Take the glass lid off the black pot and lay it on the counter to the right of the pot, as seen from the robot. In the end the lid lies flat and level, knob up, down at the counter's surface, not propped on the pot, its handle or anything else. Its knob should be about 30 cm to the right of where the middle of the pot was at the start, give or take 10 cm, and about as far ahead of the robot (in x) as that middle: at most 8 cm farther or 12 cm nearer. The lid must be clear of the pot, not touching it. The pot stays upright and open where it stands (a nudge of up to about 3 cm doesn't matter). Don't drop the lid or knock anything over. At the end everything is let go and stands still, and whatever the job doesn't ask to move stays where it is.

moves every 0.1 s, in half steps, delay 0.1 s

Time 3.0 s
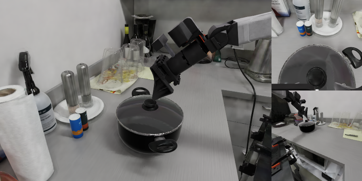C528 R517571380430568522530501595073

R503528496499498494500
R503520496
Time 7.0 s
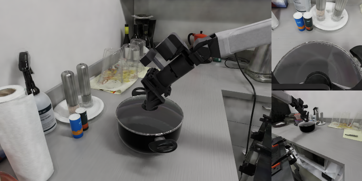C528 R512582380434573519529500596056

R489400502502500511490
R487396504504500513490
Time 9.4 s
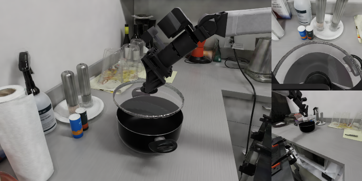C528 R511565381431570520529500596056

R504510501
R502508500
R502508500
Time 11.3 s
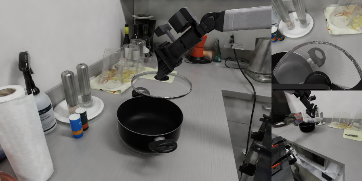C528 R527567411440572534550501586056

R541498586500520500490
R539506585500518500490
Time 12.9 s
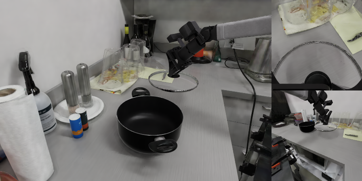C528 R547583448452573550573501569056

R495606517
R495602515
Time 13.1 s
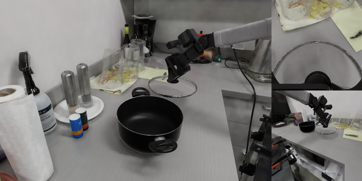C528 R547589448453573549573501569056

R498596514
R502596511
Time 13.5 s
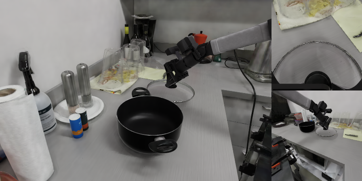C528 R546595449451571551573501569056

R507574505
R508566503
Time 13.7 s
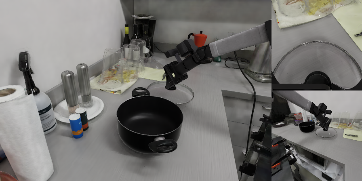C528 R545599449451571551573501569056

R510562502496502497518
R512560502497502495518
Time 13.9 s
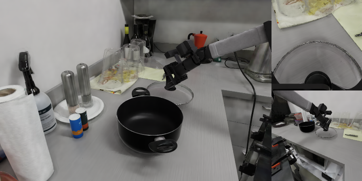C528 R545599450451570551573501569056

R512560500495502495517
R520570491489502490500
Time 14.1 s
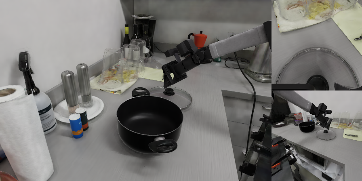C528 R543597452448566554573501569074

R530580481484502485500
R532584477483502483500
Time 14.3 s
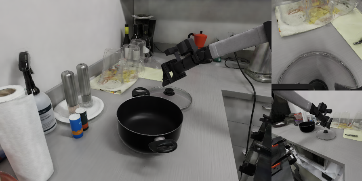C528 R542596453447564555573501569074

R530582477483502483500
R526576476484502485500
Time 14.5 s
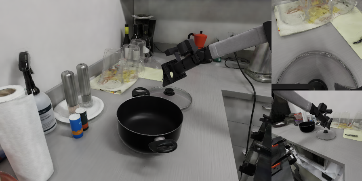C528 R543598453448565555573501568074

R524542478488500488500
R517496483493500493500
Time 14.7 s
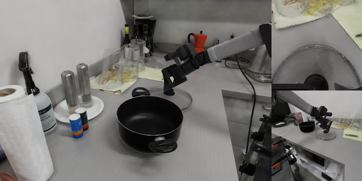C528 R545604451451570552573501568074

R514436486
R514396486
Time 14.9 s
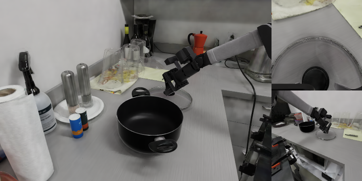C528 R547607449453573549573501568074

R525368474
R525346474507500507500
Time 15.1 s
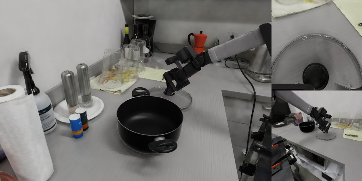C528 R549607447454575548573501568074

R520356479511500508500
R515382484509500508500
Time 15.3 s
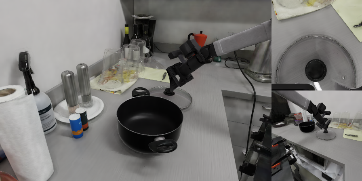C528 R551596444454575548573501568074

R510426489505500505500
R508458491
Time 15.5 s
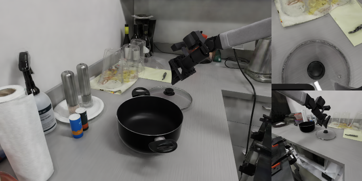C528 R552589444453573550573501568074

R505468493
R503464496
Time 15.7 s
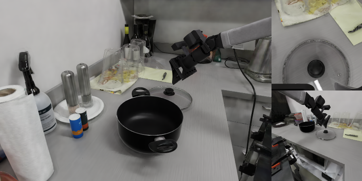C528 R553589443454574549573501568074

R500460500505500505500
R498458502507500505500
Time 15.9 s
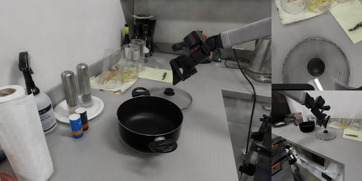C528 R553589442454574549573501568074

R497458504507500505500
R497462504507500505500
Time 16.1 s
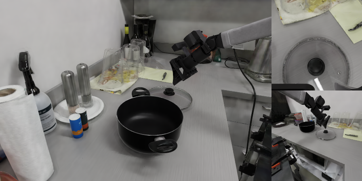C528 R553588442454574549573501568074

R497474504505500505500
R497490504
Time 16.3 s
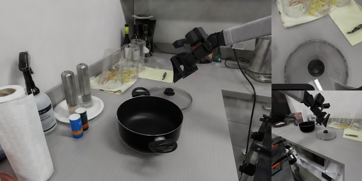C528 R553585443453572550573501568074

hold
R498508502
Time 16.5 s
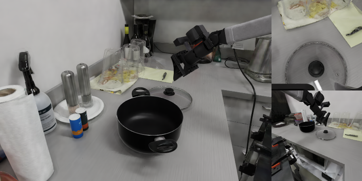C528 R553583443452572551573501568074

R498508502
R498508502
R498506502
R498506502
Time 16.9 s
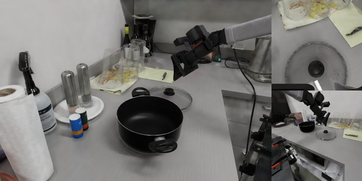C528 R553583443452572551573501568074

R500506502
R500508500
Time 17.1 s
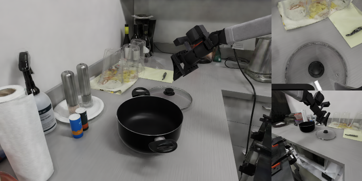C528 R553583443452571551573501568074

R500508500
R500508500
R500508500
R500508500
R500508500
R500506500
R500506500
R500506500
R500506500
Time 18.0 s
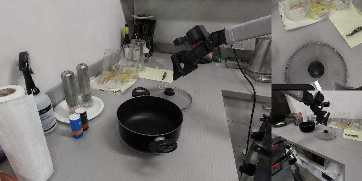C528 R553583443452571551573501568074

hold
hold
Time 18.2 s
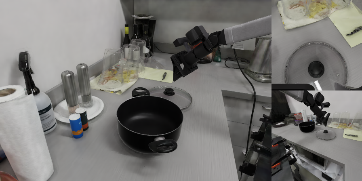C528 R553584443452572551573501568074

hold
hold
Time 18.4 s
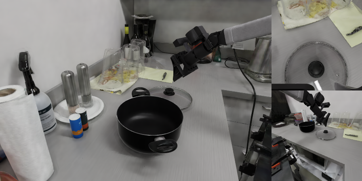C528 R553584443452572551573501568074

done
